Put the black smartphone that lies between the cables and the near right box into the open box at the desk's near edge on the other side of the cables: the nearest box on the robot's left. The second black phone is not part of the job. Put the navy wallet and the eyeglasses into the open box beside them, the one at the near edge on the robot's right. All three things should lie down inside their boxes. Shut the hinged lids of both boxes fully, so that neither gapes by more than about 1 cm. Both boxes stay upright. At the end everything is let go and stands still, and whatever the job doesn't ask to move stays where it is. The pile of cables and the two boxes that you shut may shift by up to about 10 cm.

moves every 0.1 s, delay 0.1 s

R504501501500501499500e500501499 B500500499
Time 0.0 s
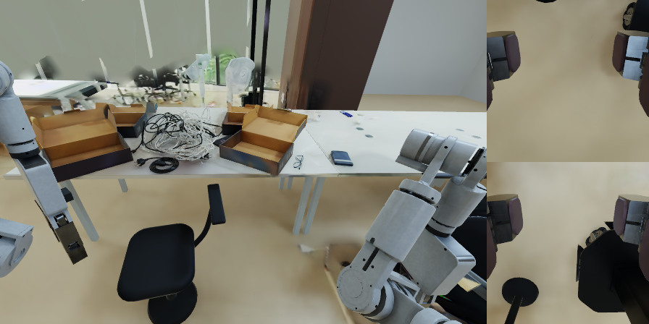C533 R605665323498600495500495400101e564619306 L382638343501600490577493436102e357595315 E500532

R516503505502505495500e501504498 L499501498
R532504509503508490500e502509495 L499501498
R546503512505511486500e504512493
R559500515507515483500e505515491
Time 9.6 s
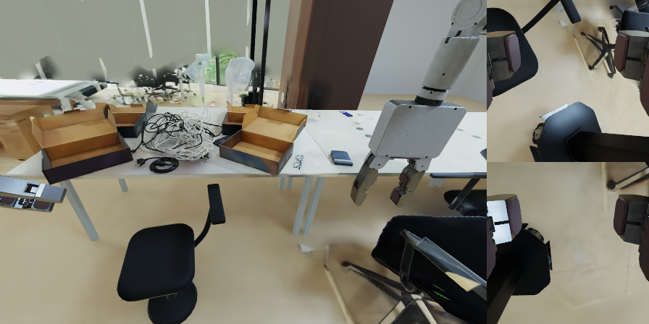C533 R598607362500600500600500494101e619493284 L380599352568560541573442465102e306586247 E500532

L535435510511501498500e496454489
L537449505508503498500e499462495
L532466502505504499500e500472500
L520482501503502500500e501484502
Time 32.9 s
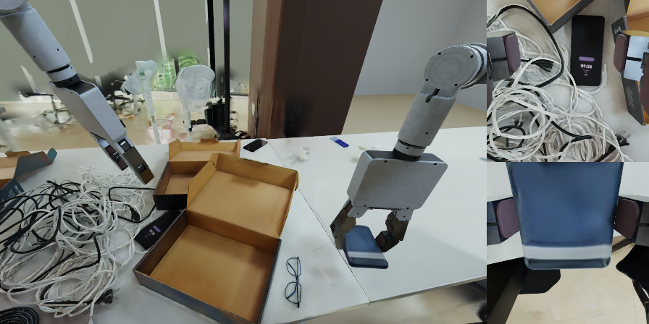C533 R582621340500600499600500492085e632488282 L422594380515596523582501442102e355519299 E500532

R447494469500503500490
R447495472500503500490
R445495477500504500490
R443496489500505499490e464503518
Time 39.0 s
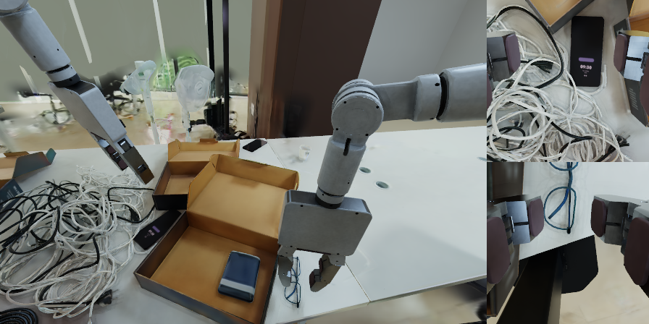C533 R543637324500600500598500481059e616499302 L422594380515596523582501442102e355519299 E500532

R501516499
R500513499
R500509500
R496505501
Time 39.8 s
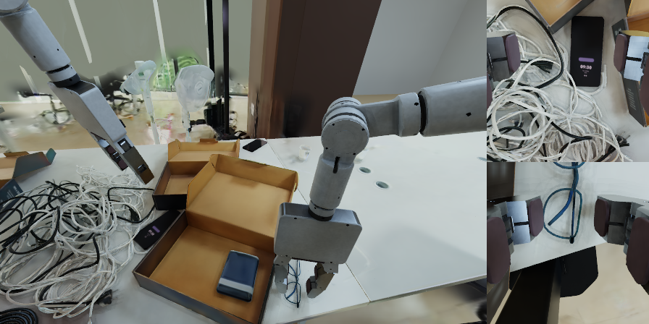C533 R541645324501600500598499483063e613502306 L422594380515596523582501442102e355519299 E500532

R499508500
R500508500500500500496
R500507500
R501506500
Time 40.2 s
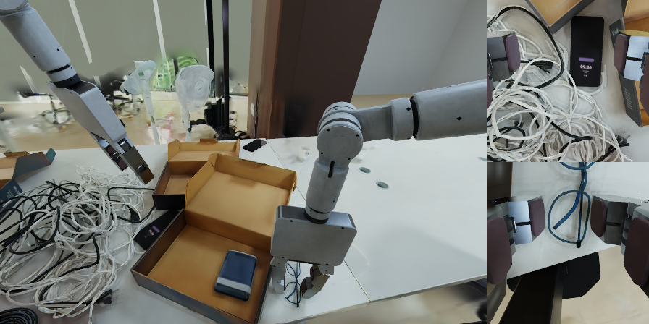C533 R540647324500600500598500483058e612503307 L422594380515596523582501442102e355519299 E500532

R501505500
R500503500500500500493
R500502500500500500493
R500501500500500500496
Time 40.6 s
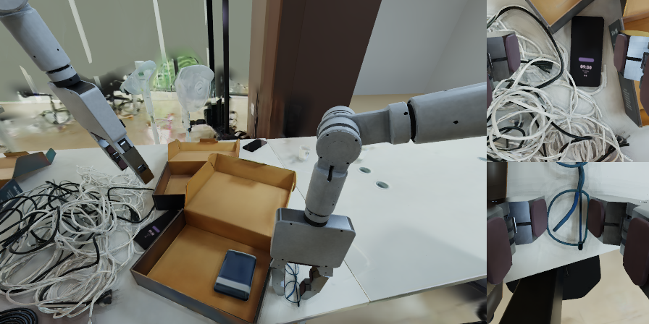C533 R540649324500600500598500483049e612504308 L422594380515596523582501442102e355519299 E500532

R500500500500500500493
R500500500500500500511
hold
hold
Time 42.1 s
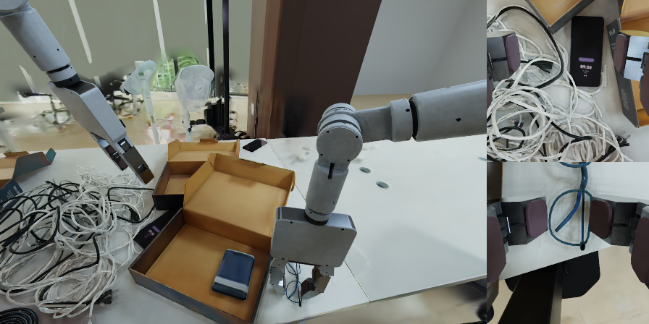C533 R540647324500600500598500483040e612503306 L422594380515596523582501442102e355519299 E500532

R499472501
R499464501
R499461501
R500461501e502484482
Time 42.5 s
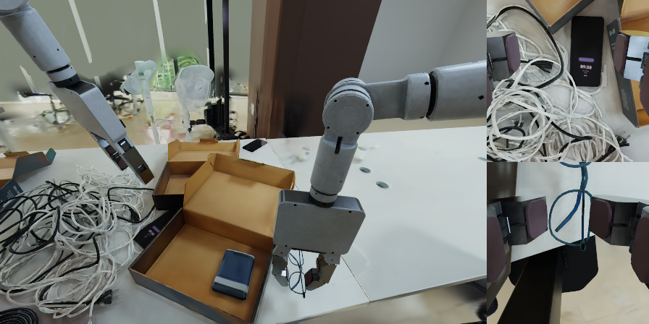C533 R540634323500600500598499483040e613499302 L422594380515596523582501442102e355519299 E500532

R499470502e500487485
R500479502
R500489501
R499497500
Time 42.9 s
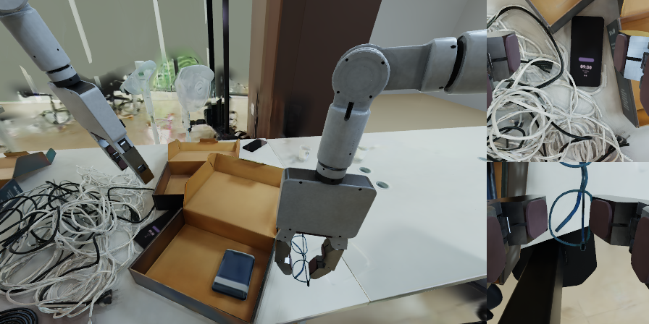C533 R540623324500600500598500482040e614495297 L422594380515596523582501442102e355519299 E500532

hold
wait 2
R491499502500501501500
R481498504500501502500
R466498507501502504500
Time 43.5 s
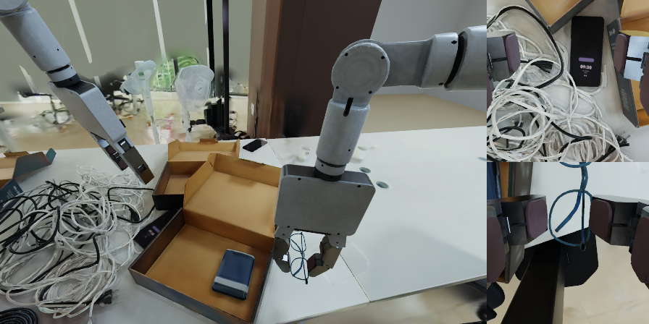C533 R538621324499600500598501482040e613494297 L422594380515596523582501442102e355519299 E500532

R454498508502504505500
R446497509502504506500
R442497510502504506500
R442497510502504506500
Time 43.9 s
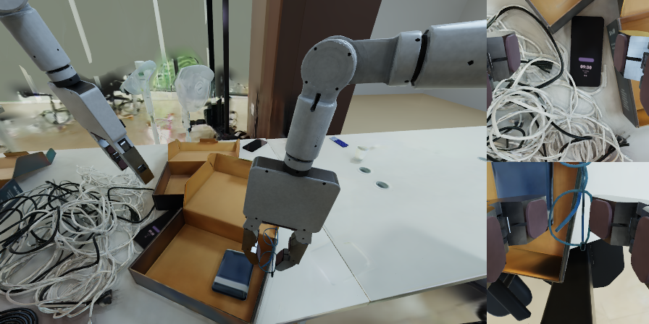C533 R517620328491600503597510476040e603496300 L422594380515596523582501442102e355519299 E500532

R442497510502504507500
R441497510502504507500
R441498510502504506500
R448510509502503505500
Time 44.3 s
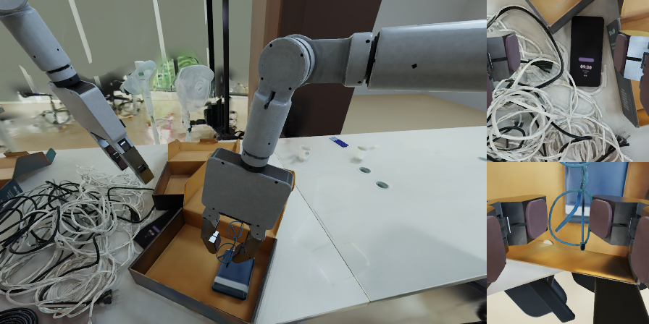C533 R491619332481598507593520470040e589499302 L422594380515596523582501442102e355519299 E500532

R455521508501502505500
R470534506
R482544504
R488543502
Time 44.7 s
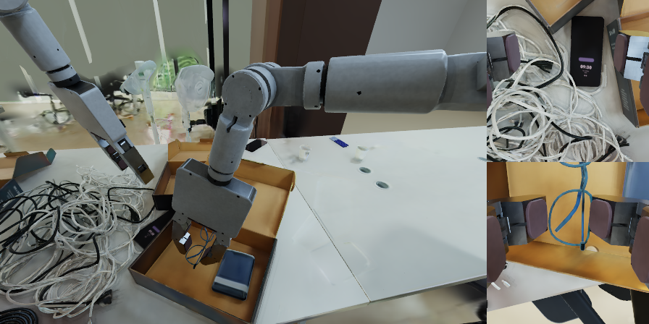C533 R473629335475596509591527468040e578506305 L422594380515596523582501442102e355519299 E500532

R491539501
R495528501
R498517500
R499512500e501514510
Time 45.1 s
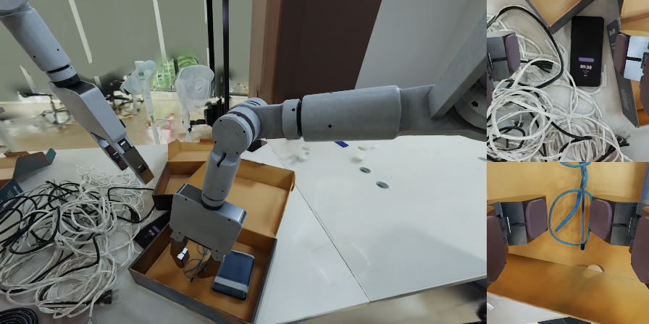C533 R470643336475597508591526468040e573514309 L422594380515596523582501442102e355519299 E500532

R500510500e503514510
R499505497499500500514
R500501499500500500514
hold
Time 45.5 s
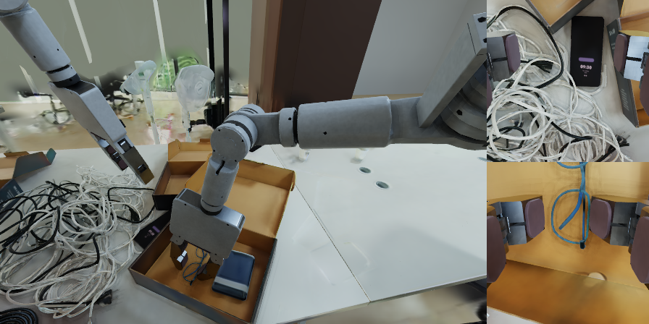C533 R469646336475597508591526468048e573517311 L422594380515596523582501442102e355519299 E500532

hold
hold
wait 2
R500500500500501500518
R500499501500501500518
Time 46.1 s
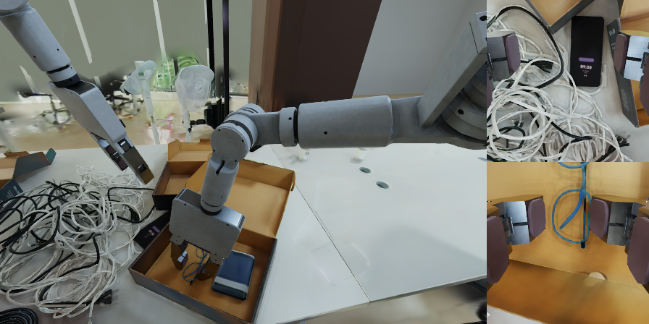C533 R469646336475596509591527468053e573517311 L422594380515596523582501442102e355519299 E500532

R500499500500500500507
Re502505504
Re502505504
hold
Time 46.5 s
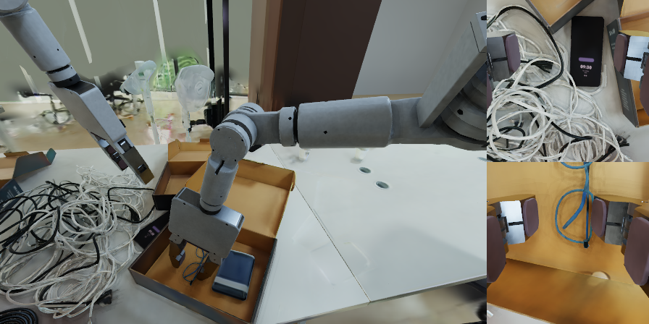C533 R469646336475596509591527468064e574517312 L422594380515596523582501442102e355519299 E500532

hold
hold
R504490499
R506480498
R509463497
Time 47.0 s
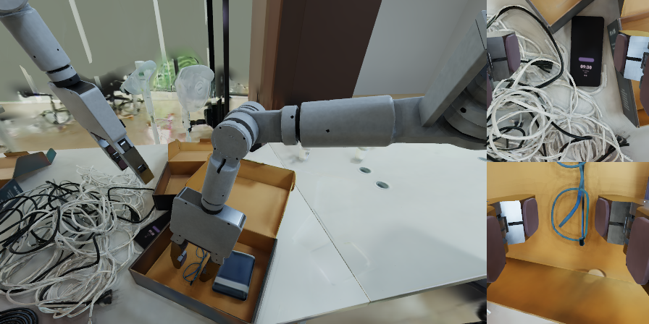C533 R471644335476597508591526467066e575516311 L422594380515596523582501442102e355519299 E500532

R512450496
R520446497500501501500
R528447497499502503500e539478492
R545467497495507508489e571487500
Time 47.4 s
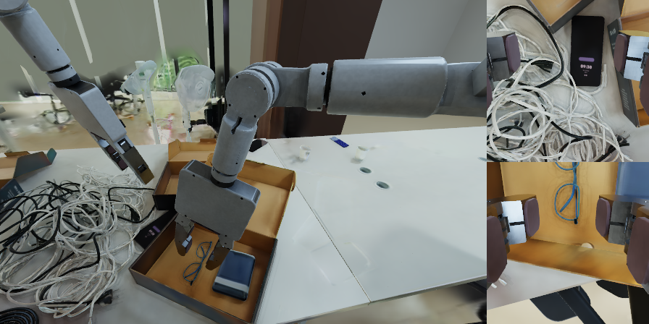C533 R478624333474596508590527466067e586508308 L422594380515596523582501442102e355519299 E500532

R557485497492512512490
R566493498491513512492
R565495498492512512500
R565496498492513512496
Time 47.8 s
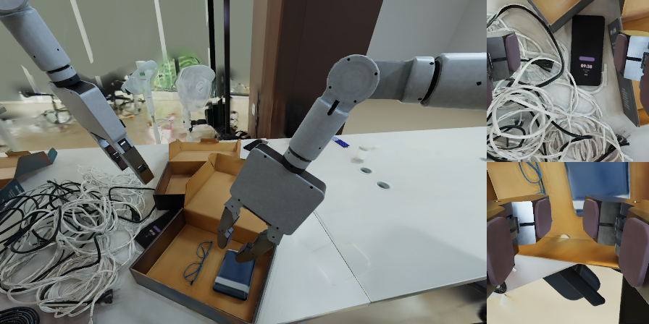C533 R502617332461592502579535450044e623507306 L422594380515596523582501442102e355519299 E500532

R564496497491513513500
R565496498491512513496 L505508501498500501495
R565496498491513513495 L510517501497500502495
R564497500491514513495 L513524500495501503496
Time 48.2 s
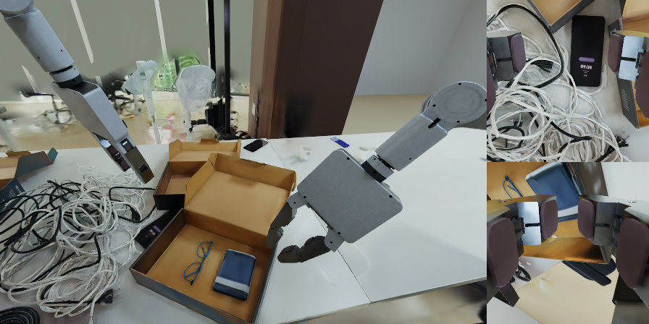C533 R530615332444583499561540432032e661520293 L423596381515597522582500443096e358519300 E500532

R564498504491514514490e555540439 L514527501494501504494
R557502521490515516500e539539452 L515527501495500504496
R551507536488517517500 L515527500495500504495
R538512548488517516500 L515527501494500505496
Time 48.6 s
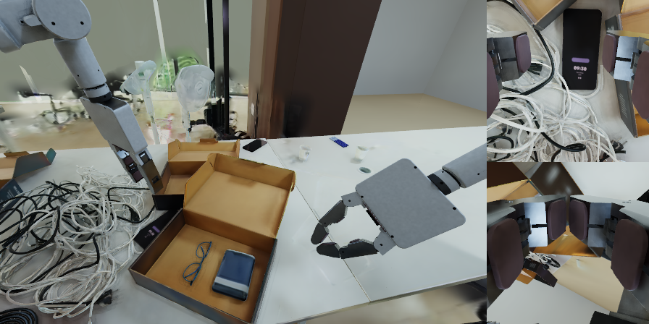C533 R555615337427569500537539416019e682537274 L429607381510599514582500442084e368521307 E500532

R527515554488515515500 L515528501494500505500
R523517557489514514500 L516528501495500504496
R520518557489514514500e496533522 L515527500495501504494
R519517557489514514500e495543523 L512523500495501503500
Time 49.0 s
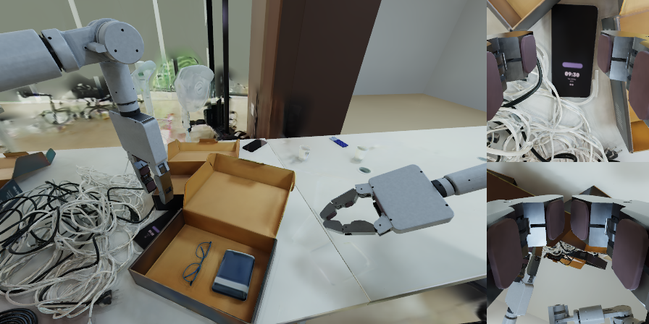C532 R566620362414551508508528404021e684550277 L435619382503600506582501442072e383525313 E500532

R519517557489514514500 L511520500496500503500
R518516552490513513500 L506511500
R516515548491512512500 L502503500
R511510535494508509500
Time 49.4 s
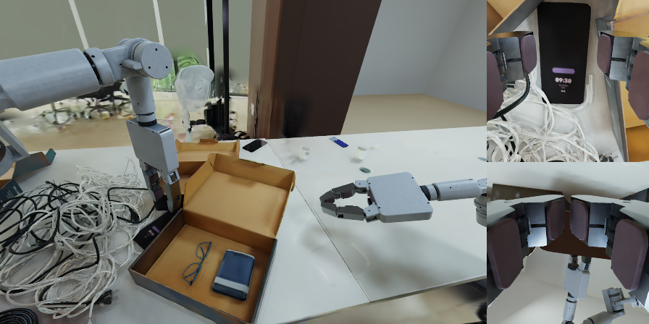C532 R574626386409535519484513402020e681568285 L439626382500600500581500442073e393529317 E500532

R507508524496506506500
R502504511498503503500
hold
hold
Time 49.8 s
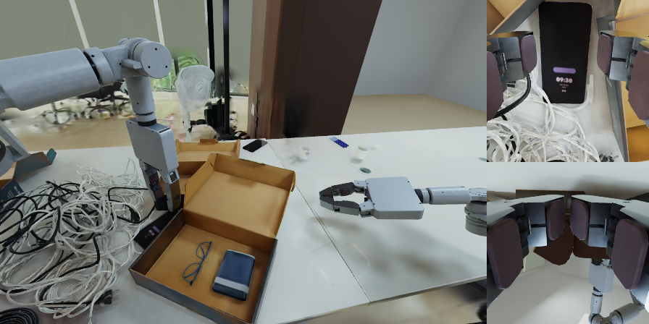C532 R576629394408530524476506403020e677577289 L439626382500600500581500442073e393529317 E500532

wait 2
L500503499500500500480
L500506498500500500480
L500515499500500500491
L499524499500500500494
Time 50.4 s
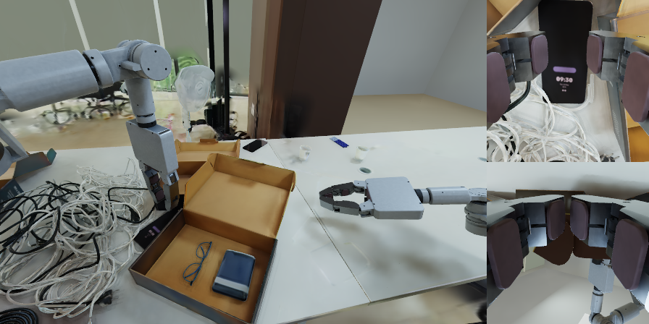C532 R576629394408530524476506403020e677577289 L439628382500600501581500442046e392530317 E500532

L499525498499500500510
L500522499499500500512
L500517500500500500527
L499512499500500500528
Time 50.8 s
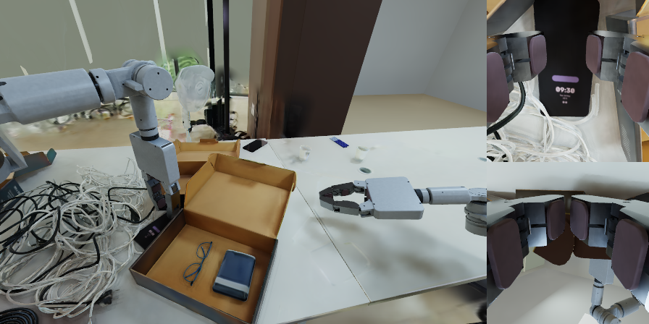C532 R576629394408530524476506403020e677577289 L439637382500600500581500442059e389534318 E500532

L500511499500500500533
L500511499500500500525
L500513499500500500508
L500516500
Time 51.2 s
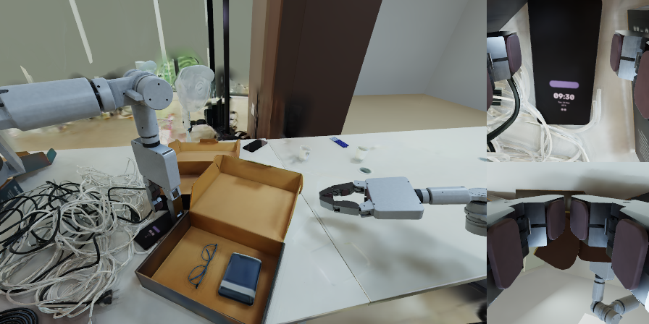C532 R576629394408530524476506403020e677577289 L439642382500600500581500441102e388536318 E500532

L499515500
L500512499
L500506499500499500496
L500503500500500500495
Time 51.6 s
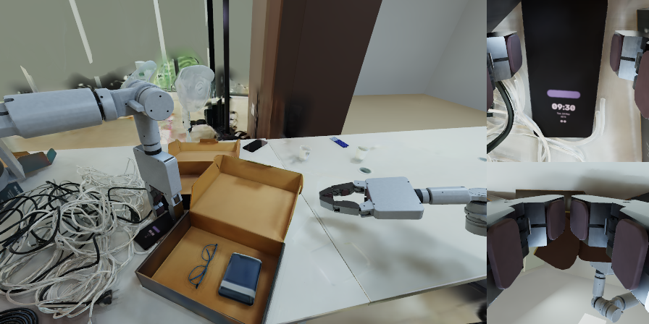C532 R576629394408530524476506403020e677577289 L439648382500600501581500442098e387538319 E500532

hold
L500501500
L500502499500500500495
L500502500500500500495
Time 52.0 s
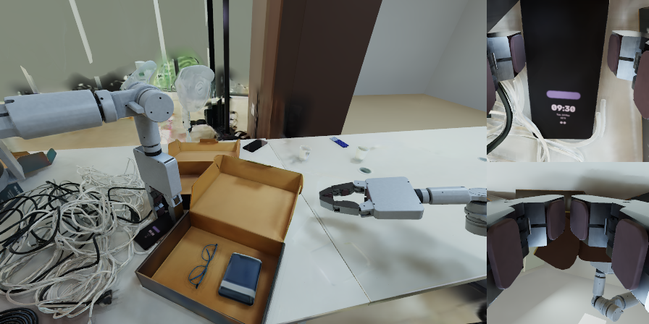C532 R576629394408530524476506403020e677577289 L439648382500600501581500441092e386539319 E500532

hold
hold
hold
hold
L500501499500499500475
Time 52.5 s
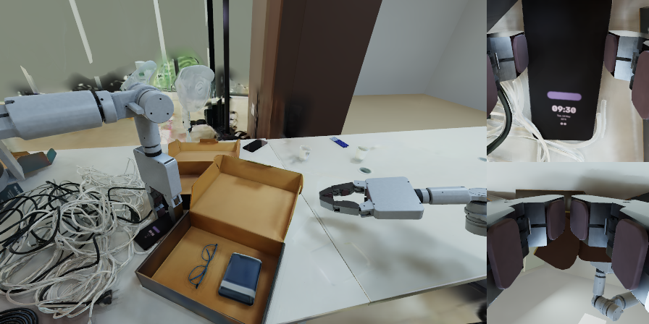C532 R576629394408530524476506403020e677577289 L439649381500600501581500441089e386539319 E500532

L500501499500499500475
L500501500500500500472
L499502500500500500490
L500503500500500500469
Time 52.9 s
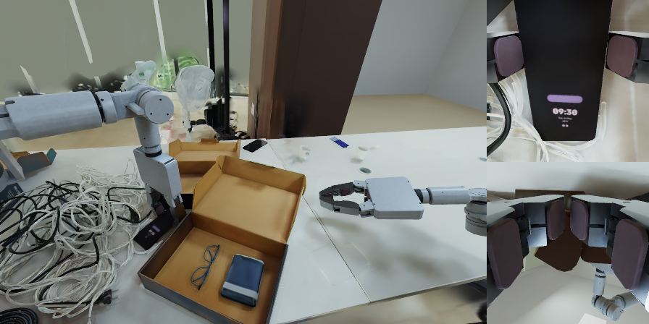C532 R576629394408530524476506403020e677577289 L439649382500600501581500442064e386539319 E500532

L500503500499500500469
L500502500500500500469
hold
hold
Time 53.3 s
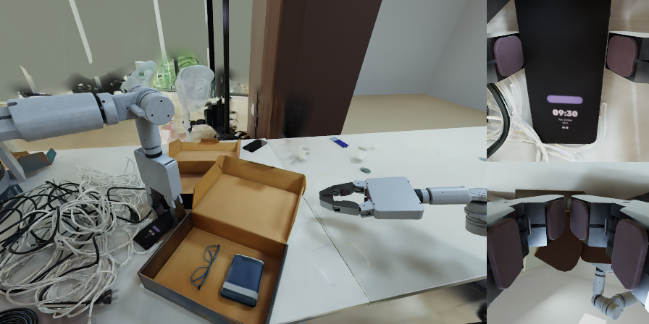C532 R576629394408530524476506403020e677577289 L439650382500600500581500441065e386540319 E500532

hold
L501500498500496500490
L502499498500493500490
L503498498500492500490
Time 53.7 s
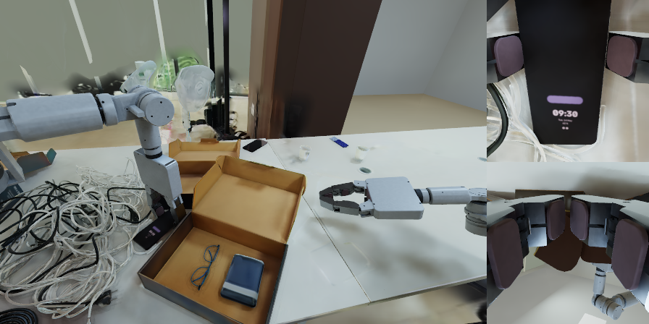C532 R576629394408530524476506403020e677577289 L439650382500600501583501444064e386539319 E500532

L503497498500491500490
L501491499500495500490
L501486499
L501478500
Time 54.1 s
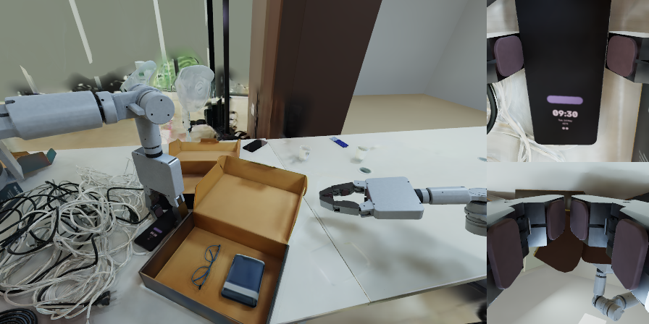C532 R576629394408530524476506403020e677577289 L439648381500600500588500453064e387538319 E500532

L501471500
L501462501
L501456501
L501454502
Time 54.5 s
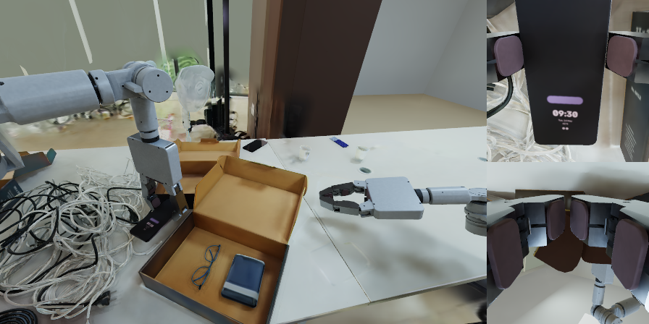C532 R576629394408530524476506403020e677577289 L439635380500600500588500453064e390532317 E500532

L501455501
L502465501
L502475501
L501487501
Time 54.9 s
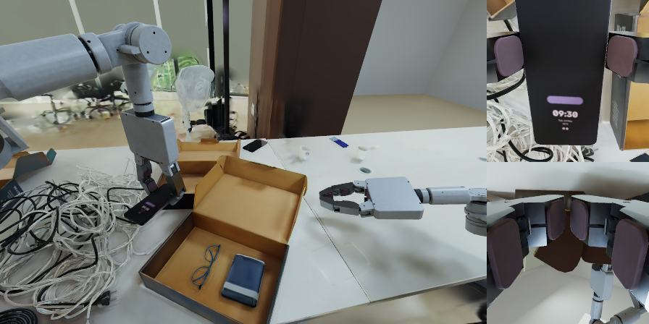C532 R576629394408530524476506403020e677577289 L439618381500600500588500453064e395526315 E500532

L500497501
hold
hold
L492496494500501499490
L484491489501502499490
